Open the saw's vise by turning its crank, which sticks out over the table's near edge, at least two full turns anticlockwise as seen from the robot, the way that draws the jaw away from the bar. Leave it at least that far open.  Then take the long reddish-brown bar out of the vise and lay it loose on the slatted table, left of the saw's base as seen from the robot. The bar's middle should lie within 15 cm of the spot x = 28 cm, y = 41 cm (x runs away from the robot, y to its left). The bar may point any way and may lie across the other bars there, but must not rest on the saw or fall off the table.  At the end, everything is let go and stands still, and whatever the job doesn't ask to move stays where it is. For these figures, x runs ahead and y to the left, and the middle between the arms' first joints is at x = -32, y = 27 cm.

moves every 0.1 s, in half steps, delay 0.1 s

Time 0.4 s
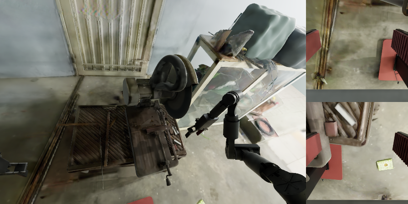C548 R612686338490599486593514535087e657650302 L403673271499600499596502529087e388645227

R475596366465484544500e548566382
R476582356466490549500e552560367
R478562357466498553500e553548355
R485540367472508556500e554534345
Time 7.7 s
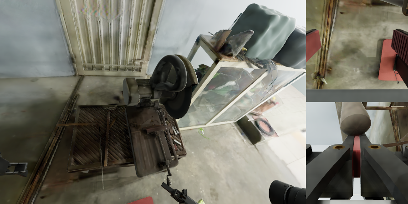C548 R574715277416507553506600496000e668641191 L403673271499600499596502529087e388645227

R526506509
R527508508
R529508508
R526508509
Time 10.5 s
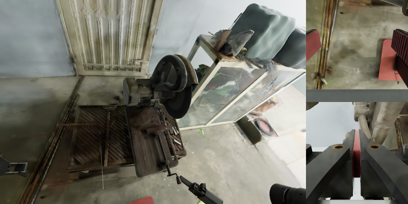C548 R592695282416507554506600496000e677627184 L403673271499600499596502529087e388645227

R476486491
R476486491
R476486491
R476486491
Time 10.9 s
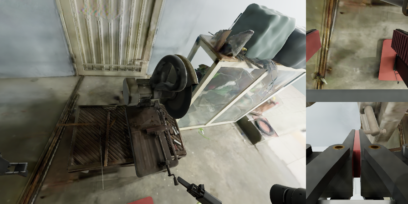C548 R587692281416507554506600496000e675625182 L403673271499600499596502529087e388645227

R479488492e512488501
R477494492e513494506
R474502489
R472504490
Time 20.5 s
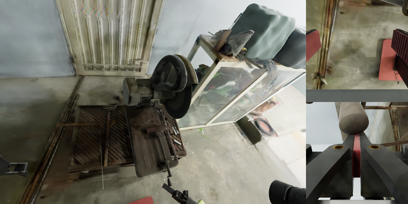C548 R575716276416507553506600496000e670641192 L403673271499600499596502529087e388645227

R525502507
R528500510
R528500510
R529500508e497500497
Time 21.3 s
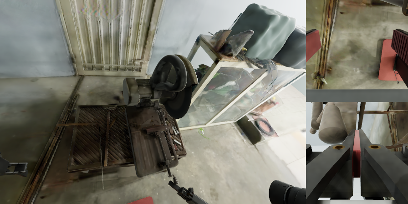C548 R585716279416507553506600496000e672641192 L403673271499600499596502529087e388645227

R520486503
R524484505
R523482506e503490490
R523482506e499490489
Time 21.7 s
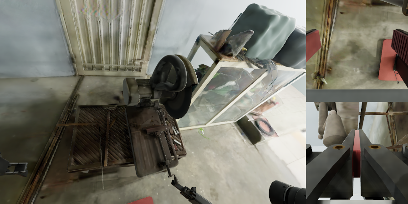C548 R589714280415508553506600496000e674639191 L403673271499600499596502529087e388645227

R523482506
R521482506
R515478504
R510474503500498500500
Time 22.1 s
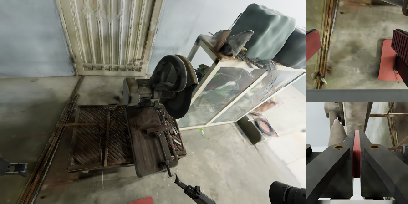C548 R593710281416508553506600496000e675636190 L403673271499600499596502529087e388645227

R508472502501496498500
R506470500
R506472500499496498500e506480487
R506474500
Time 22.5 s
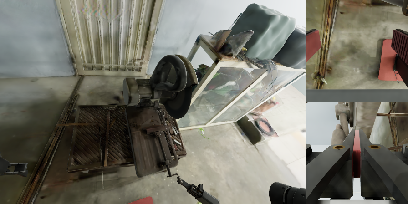C548 R594704282414509551508600495000e679632189 L403673271499600499596502529087e388645227

R512474501501494496540
R513474499501490496540
R515474498501490496540
R515474498501490496540
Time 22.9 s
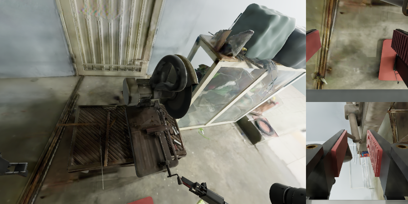C548 R597699282412510547510599496040e682629188 L403673271499600499596502529087e388645227

R515478498502490494529e515486500
R515476498502490494518e509488496
R515476498502488494505
R509486498501494496500
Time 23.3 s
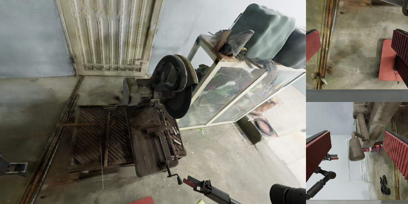C548 R600693282409513540513599497067e686626188 L403673271499600499596502529087e388645227

R502496499e495500496
Re491504495
hold
hold
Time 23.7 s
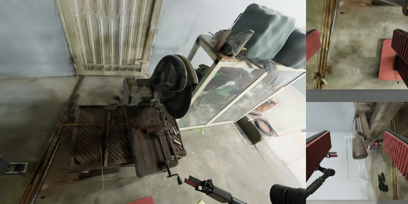C548 R600693282409514540514599497067e687626190 L403673271499600499596502529087e388645227

hold
R492492506509488498500e513514520
R474470526535462493500e542550572
R461446551566436485500e565582639
R458434575586422481500e566592693
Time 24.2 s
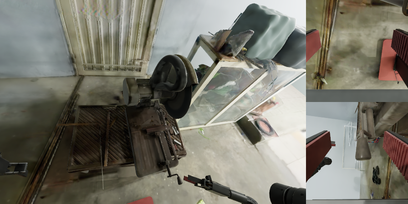C548 R596688286403512519517595525067e693633204 L403673271499600499596502529087e388645227

R467432588594422476500e552580720
R480436592586436476500e530552704
R487454569556462485500e511526638
R495478532524484494500e504508559
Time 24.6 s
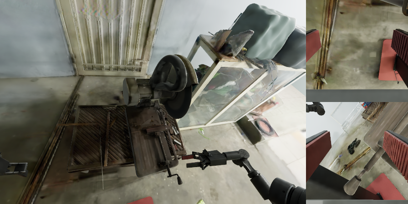C548 R590674303405526484504562578067e701645238 L403673271499600499596502529087e388645227

R498494508504496499500
hold
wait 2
R500506508504500499500e496504505
R498520531516494496500e488514530
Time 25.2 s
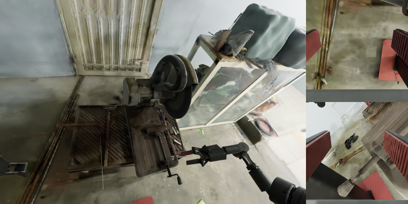C548 R590675304405527484503559581067e699647247 L403673271499600499596502529087e388645227

R496538559527488493500e475524566
R494548590538484492500e463528594
R490550611542482491500e451526615
R487542629547478488500e440520631
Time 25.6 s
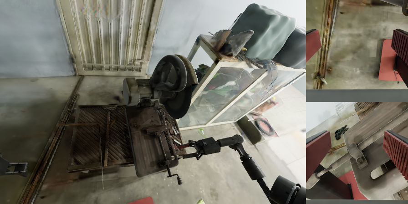C548 R589685323410539481495533594067e692651265 L403673271499600499596502529087e388645227

R483530641549476489500e431508643
R485516643545476488500e427492642
R486500633541476489500e428478631
R487486621536478491500e434468618
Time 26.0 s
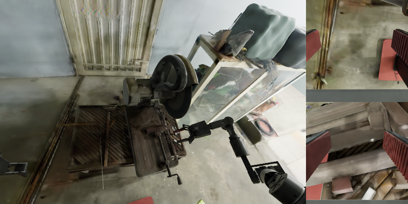C548 R587689350417552481478502598067e679649289 L403673271499600499596502529087e388645227

R491480599527482491500e444464594
R493478571521486493500e458468569
R496482543511494497500e475480539
R497490518e489492516
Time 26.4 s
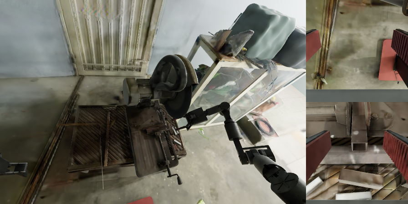C548 R585685363420558481470490595067e671645302 L403673271499600499596502529087e388645227

R499498504
hold
hold
hold
R492508498500500500486
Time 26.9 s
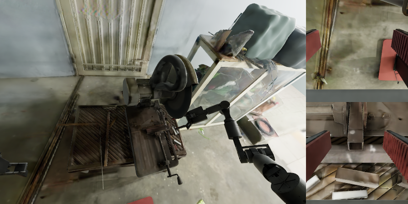C548 R585685363421558481470490595066e670645303 L403673271499600499596502529087e388645227

R483516495500500500486
R479520494500500500490
R479520492
R483516493
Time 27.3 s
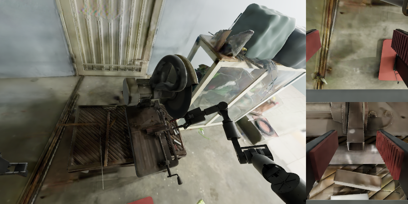C548 R582689362421558481471491595052e669646302 L403673271499600499596502529087e388645227

R483516495
R481518495
R481518493
R481518495
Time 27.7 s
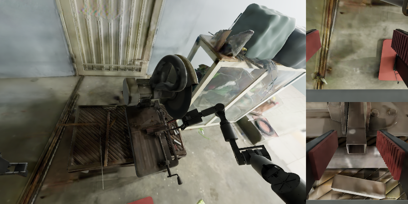C548 R579693361421558481471491595052e667648301 L403673271499600499596502529087e388645227

R483516495
R483514495
R483512495
R487510496
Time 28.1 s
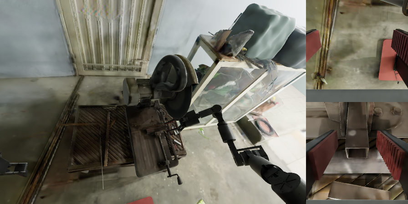C548 R575696360421558481471491595052e665649301 L403673271499600499596502529087e388645227

R494504498500500500460
R498500499500500500460
R498500499500500500460
R498500499500500500473
